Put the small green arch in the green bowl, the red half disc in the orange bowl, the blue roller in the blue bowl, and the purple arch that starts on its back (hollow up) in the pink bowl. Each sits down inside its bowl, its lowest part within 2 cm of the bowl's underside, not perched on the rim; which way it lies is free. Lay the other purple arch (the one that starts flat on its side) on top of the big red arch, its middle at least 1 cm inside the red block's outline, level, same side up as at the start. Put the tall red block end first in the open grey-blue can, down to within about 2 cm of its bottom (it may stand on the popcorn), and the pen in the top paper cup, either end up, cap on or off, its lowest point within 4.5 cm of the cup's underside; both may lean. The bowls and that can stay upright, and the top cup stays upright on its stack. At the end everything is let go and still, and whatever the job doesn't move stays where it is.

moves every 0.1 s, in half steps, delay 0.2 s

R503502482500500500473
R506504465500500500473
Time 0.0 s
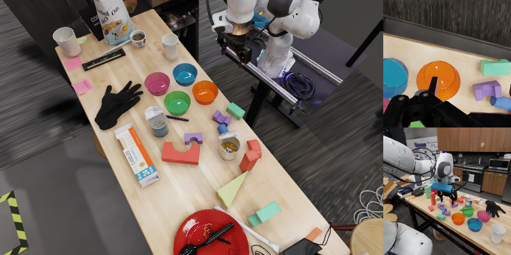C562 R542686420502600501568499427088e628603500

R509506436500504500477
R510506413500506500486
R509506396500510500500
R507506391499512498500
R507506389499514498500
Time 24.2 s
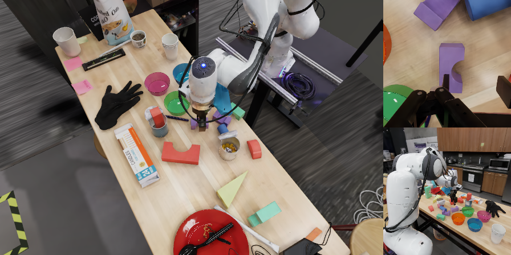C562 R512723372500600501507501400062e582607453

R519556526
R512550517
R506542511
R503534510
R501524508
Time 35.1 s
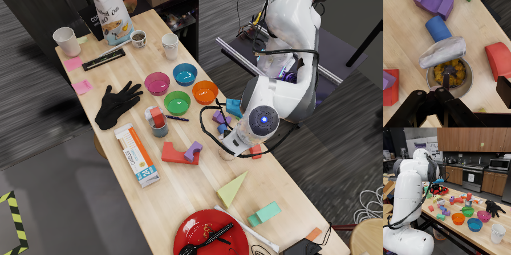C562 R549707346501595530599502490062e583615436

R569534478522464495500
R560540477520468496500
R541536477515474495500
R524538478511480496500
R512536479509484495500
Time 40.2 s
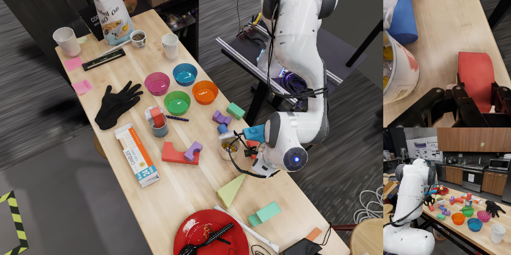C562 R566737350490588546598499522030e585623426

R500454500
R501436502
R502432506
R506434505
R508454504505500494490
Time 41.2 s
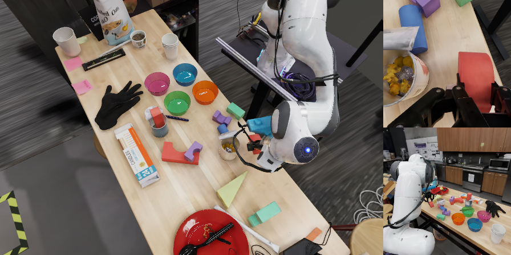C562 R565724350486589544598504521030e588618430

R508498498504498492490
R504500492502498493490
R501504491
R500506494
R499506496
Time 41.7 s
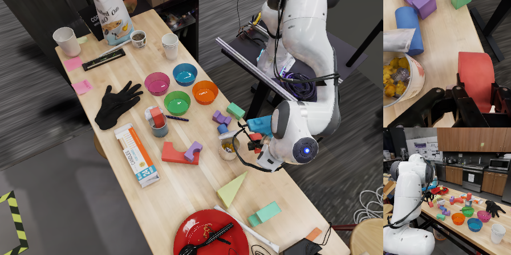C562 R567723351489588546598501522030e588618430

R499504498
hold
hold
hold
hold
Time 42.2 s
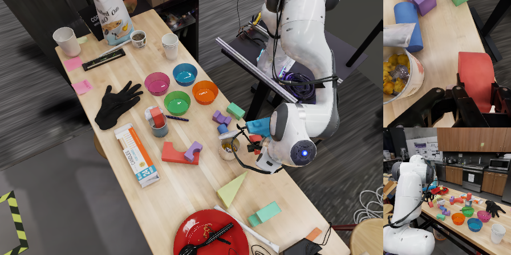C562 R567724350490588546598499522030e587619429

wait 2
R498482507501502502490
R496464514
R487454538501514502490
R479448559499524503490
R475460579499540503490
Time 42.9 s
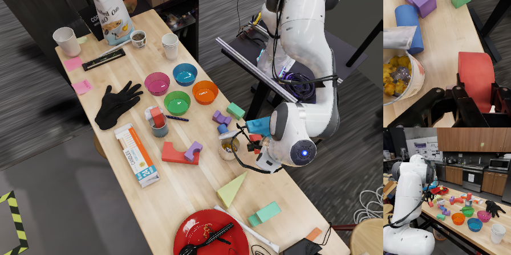C562 R566723351491588547598499521030e587618430

R471474595499550503490
R471488601499556504490
R474496603500560506490
R475500598498560507490
R473502594496560508490
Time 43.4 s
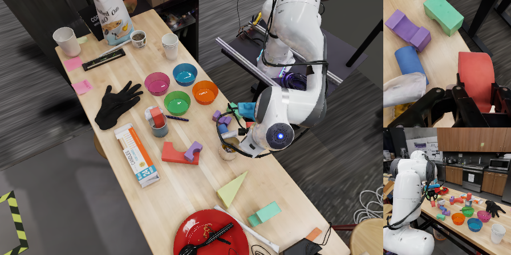C562 R561717362504587548600497497030e586613437

R470502591497560509490
R468502590497562509490
R466504586497562509490
R464504585497562509490
R461504582497562509490
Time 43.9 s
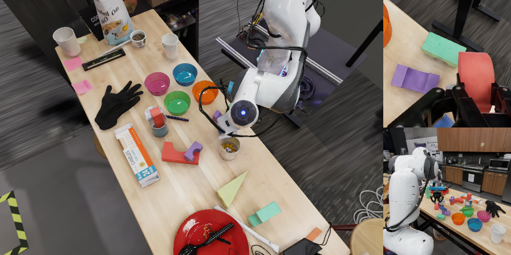C562 R554716378521587545593498462030e585609446

R460504580497562509490
R459504576498562507490
R458504574498564507490
R455504571499564509490
R453506570499564509490
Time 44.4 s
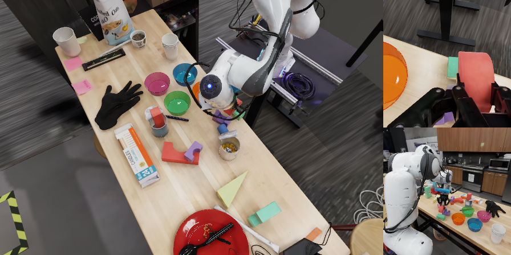C562 R545717391535587536573498432030e585606453

R450504566499562509490
R449504564500562506490
R448504561500564506490
R445506557500564506490
R444510555501564508490
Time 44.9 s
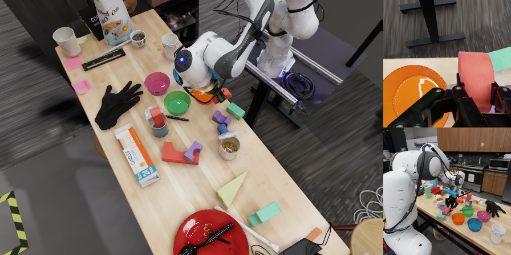C562 R533717403545587521545499411030e584604459

R444514554502564508490
R449532550502558506490
R455544544502552506490
R470544531503538503490
R481554521503528503490
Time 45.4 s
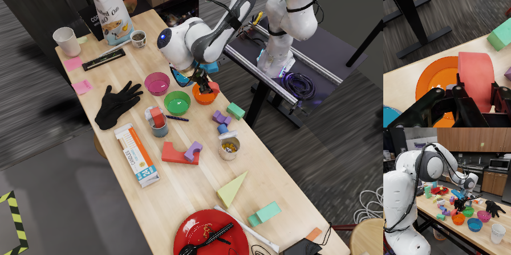C562 R521718413548588504511499401030e581604463

R490556509503520503490
R494558506503516503490
R497546505503514503490
R497540505503512503490
R498534507503510503490
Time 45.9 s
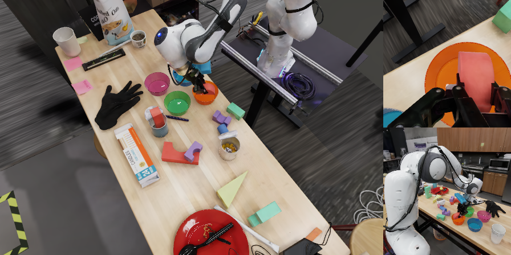C562 R518726415548588499500499400030e578605463

R498532507503510503490
R498532507503510503490
R498528507503510503490
R500530506503508503490
R500530506503508503490
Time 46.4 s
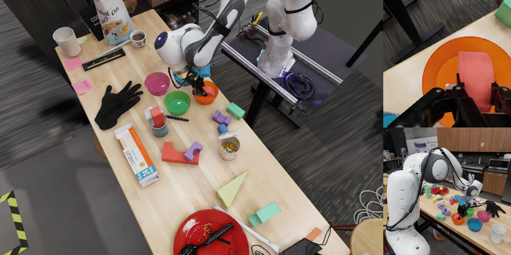C562 R518730415548587499498499400030e576606461

R500528506501508504490
R500522506501508504490
R500518506501508504490
R500514506501506504518
R500512506501506504518
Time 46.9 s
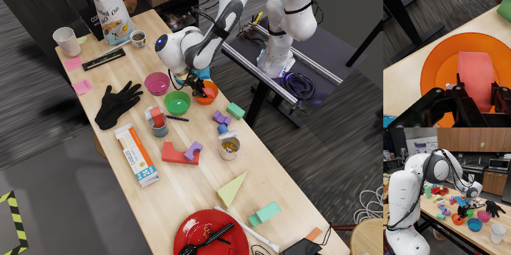C562 R518733415549587498498499400030e575607461

R500512506501506504518
R502510506503506503511
R502506506503506501500
hold
hold
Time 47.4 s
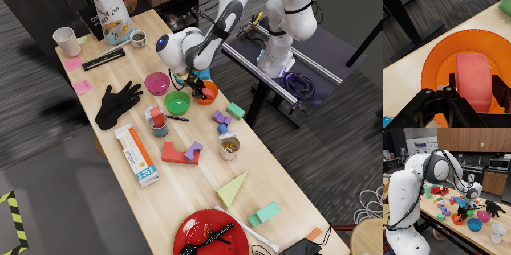C562 R518734416548588498496500400048e575607461

hold
R501496497
R501496497
R502496499
hold
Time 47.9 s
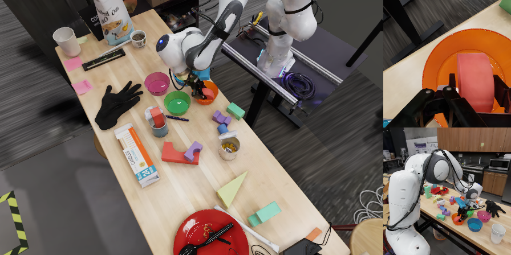C562 R518735416547588498494500400048e575607461

hold
hold
hold
hold
hold
hold
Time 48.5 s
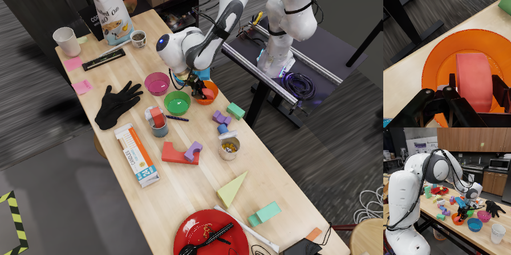C562 R518734416547588498494500400048e575607461

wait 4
R500482500
R500466500
R503440495501502504500
R507422489502506506500
R516424472503516516500
R526434456505524523500
R537454444507532529500
R543470436508536533500
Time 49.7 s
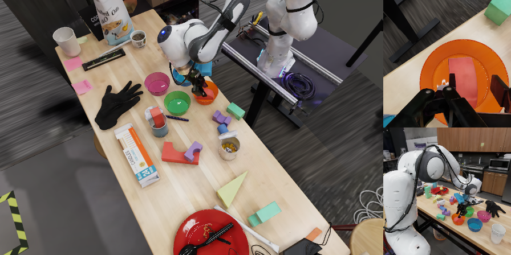C562 R518724413543590495489500401048e582604464

R545484436511538534515
R543492436511538536515
R538498440516536537512
R533500445515534535500
R523500459512526525500
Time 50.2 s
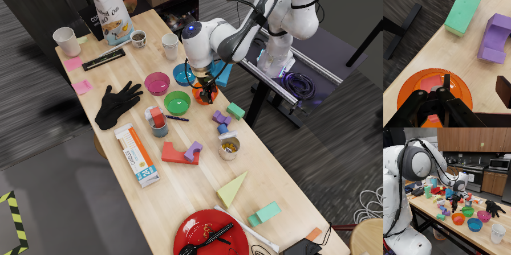C562 R526719398520598492464500407063e595600469

R514502466511522522500
R506504473510518518500
R505506475509516516500
R505508475509512514500
R503508478508510512500
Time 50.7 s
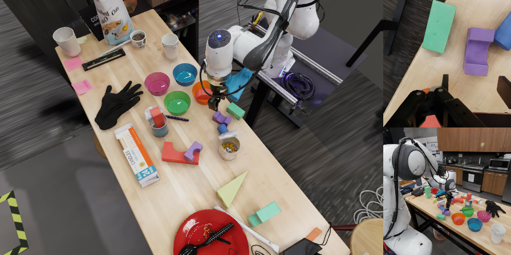C562 R531718391507600496450500413063e600599470

R500510481505506509500
R498514482504504507500
R497518484504502505500
R497522484504500505500
R495520485
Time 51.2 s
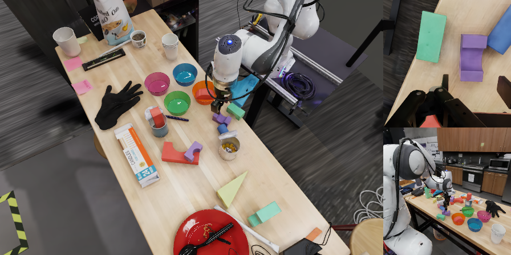C562 R533719387502600498445500417063e600599469

R494518487
R492516488
R491514490
R491514490
R491514490
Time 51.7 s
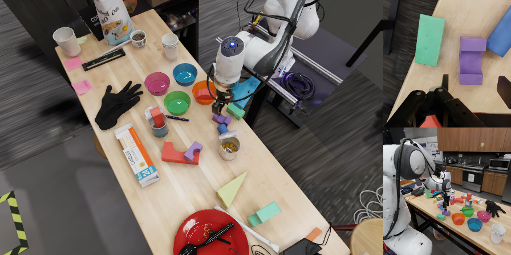C562 R534720387501600499444500417063e600599469

R493512490
R493508492
R492502494
R492496496
R493494498
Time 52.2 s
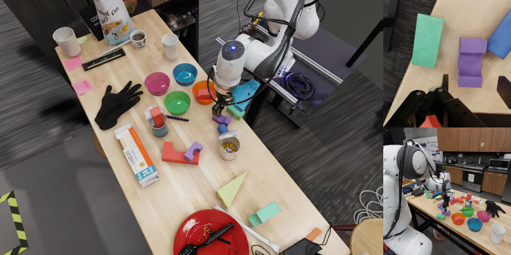C562 R533722386500600500445500416063e599599467

R496496501
hold
R501500504
R503500503
R503500503
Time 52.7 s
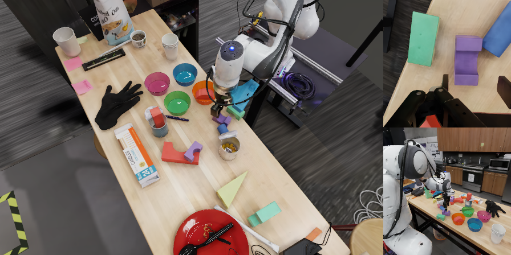C562 R532721385500600499445499417063e598599467

R503500503
R503500503
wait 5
R500512500
R497526499
R497546499
R497564497
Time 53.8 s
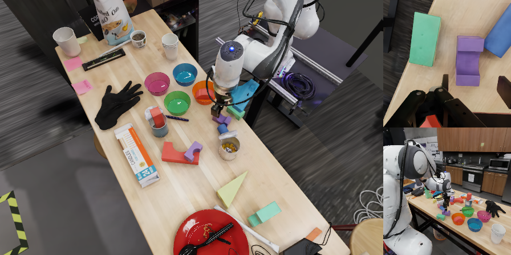C562 R533722386500600500445500417063e598600466

R496570495
R497570497
R497560497
R497550497
R497538497
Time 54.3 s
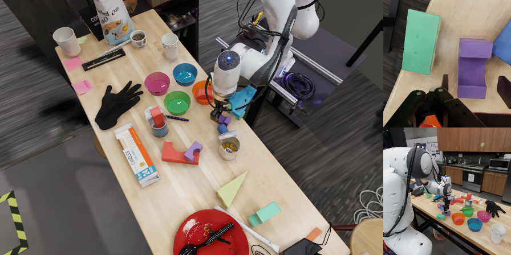C562 R532733386502600501446502416063e593601462

R497530499
R497520499
R497512499
R500508500497502505460
R500506500497502505460
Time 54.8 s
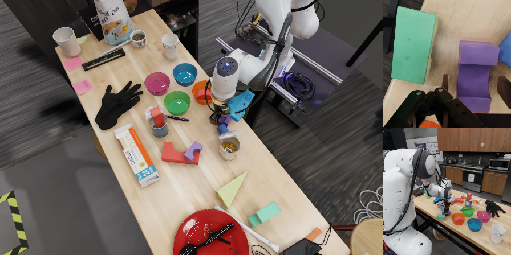C562 R532737385502600502446502416063e590602459

R500504500497502503460
R499504498497502503460
R502504499497502503460
R503504501499502503469
R506488505498502501470
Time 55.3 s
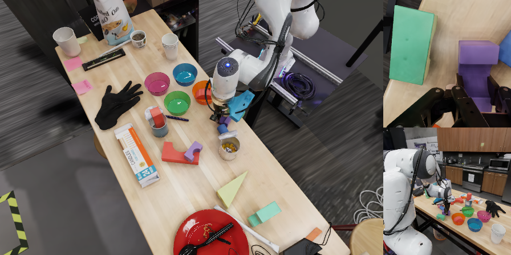C562 R532738385501600501446501416031e590602459

R508472506500500500470
R512450511
R517432515
R523424520
R528422521
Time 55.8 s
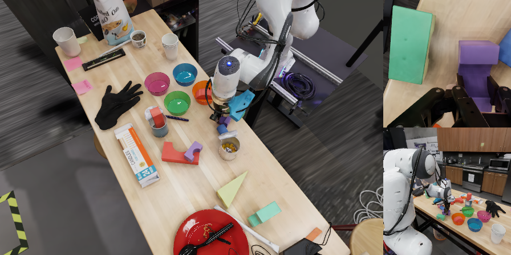C562 R532735385499600500445500416031e592602461

R526442517
R523462514
R522478510
R519488507
R518490505500500494490
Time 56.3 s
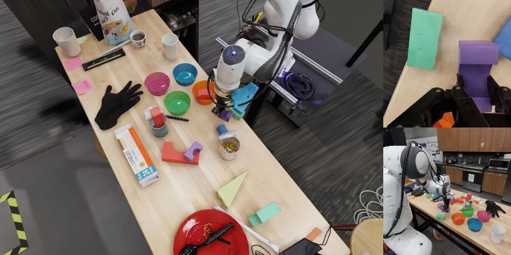C562 R533727387497600500445499417031e597600466

R514490504
R509490501
R503492503
R501496502
hold
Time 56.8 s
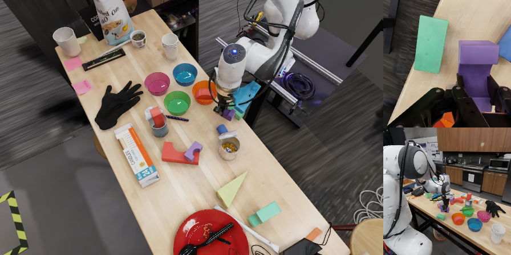C562 R535726387500600500444500417031e598599467

hold
R496504501
R496502501
R496502499
hold
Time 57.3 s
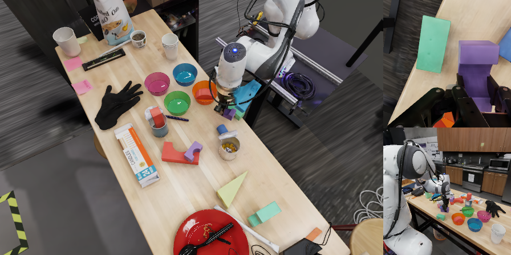C562 R535725388500600500445500417031e599599467

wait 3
R492486501
R485472505
R462460518
R444450528
R428454538
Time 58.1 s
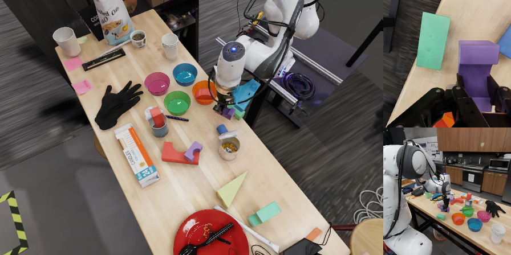C562 R534724388500600500445500417031e599599468

R421460542
R418470545
R416476546
R415482544
R413486542
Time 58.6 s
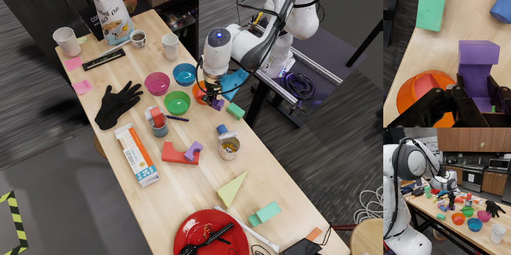C562 R522717396500600499445499417031e599599470

R410492541
R408496540
R406498540
R404498541
R404496541
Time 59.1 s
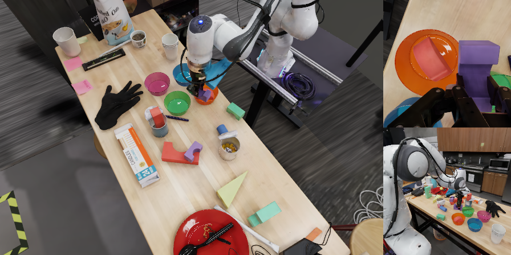C562 R507714405499600498445498417031e595599470

R402496542
R402496542
R402496542
R402498542
R403500539
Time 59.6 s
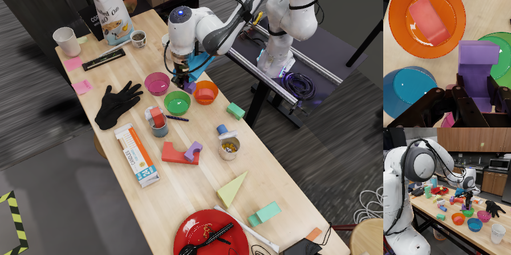C562 R490712414499600499445498417031e588601468

R403504539
R403508539
R403516539
R403524539
R408540535
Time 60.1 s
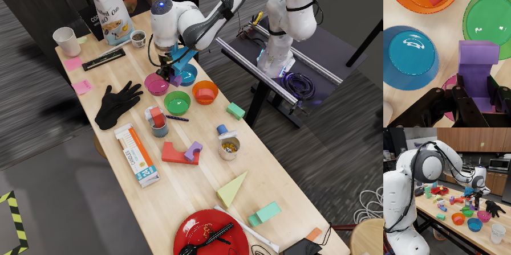C562 R477712422499600500445499417031e581604466

R412552532
R424570526
R435576519
R449564510
R459558503
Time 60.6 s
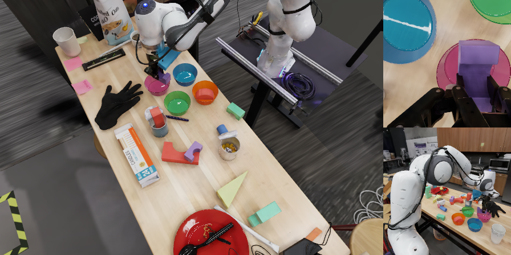C562 R464720430501600500445501417031e570609463

R468550500
R472546498
R475534500
R477532499
R479528500
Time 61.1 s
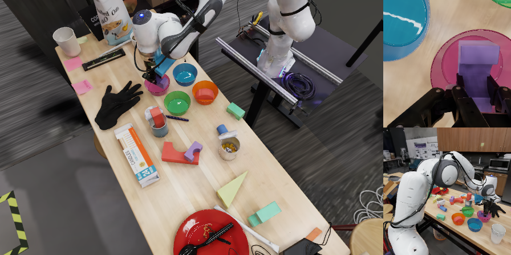C562 R461728430501600501445501416031e565613461

R479528500
R479530500
R481526500
R481526500
R483526499
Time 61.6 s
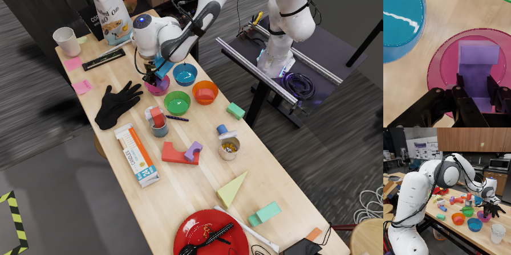C562 R461732430501600501445501416031e563614460

R484522501
R484518501
R484514501
R484512501499498503518
R485510500499498503518
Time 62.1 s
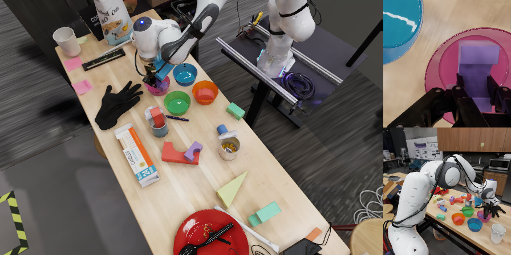C562 R460734430501600501445502416031e562615460

R485510500499500503518
R487510500499500503511
R491508497
R492504496
R496500495
